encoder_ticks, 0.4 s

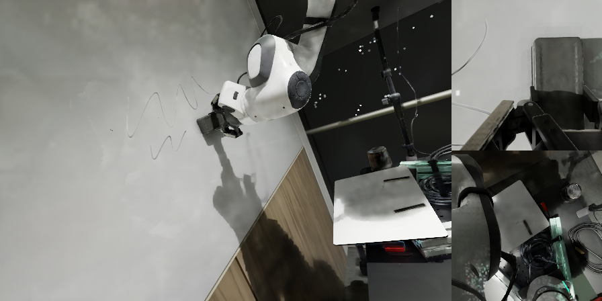R joints -10 -1 24 -138 -136 123 64, 654 30 407, 92 -38 1, 2 2 -100, 49. Camera 218 609 435, 60 -78 -18, -76 -49 -42
1933,2031,2318,477,497,3447,2773,49

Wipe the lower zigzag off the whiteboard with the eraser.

1931,2047,2318,493,503,3448,2746,8
